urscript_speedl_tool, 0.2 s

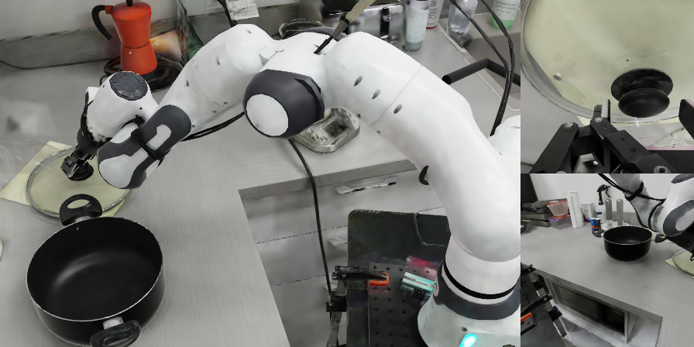R -406 928 1061, -49 82 29, -51 0 -86, 66. Camera 991, 0 67 74, 100 0 0

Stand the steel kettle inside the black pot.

speedl(in_tool([0.004, -0.001, -0.022, 0.00, 0.03, 0.00]), a=5)
rq_move(62)
